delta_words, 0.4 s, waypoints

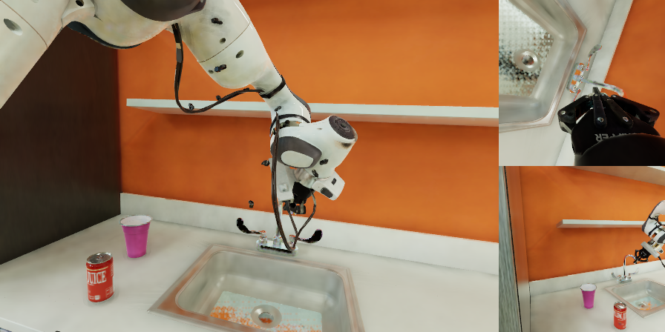R 131 242 750, -19 74 64, -19 -67 72, 0. Camera 548, 1 15 99, 100 -5 0

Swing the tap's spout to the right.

R right 34 down 5 away 18 ccw 10 tipright 1 close 1
